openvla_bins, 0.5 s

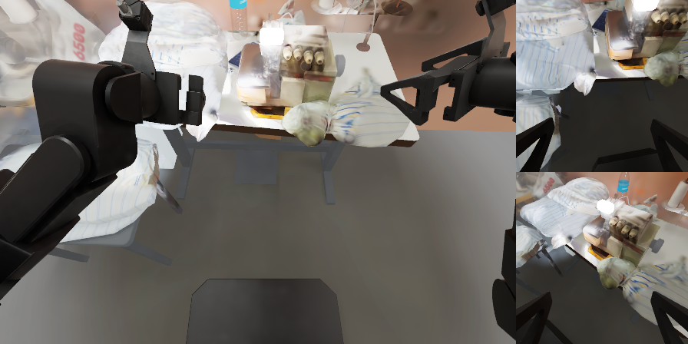R 237 -146 358, -50 -38 78, 82 -50 28, 99. L -143 -128 386, 13 -31 94, 98 15 -9, 99. Base. Camera 577, 0 -49 -87

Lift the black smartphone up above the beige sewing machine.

128 128 128 128 128 128 255 128 128 128 128 128 128 254 147 128 128
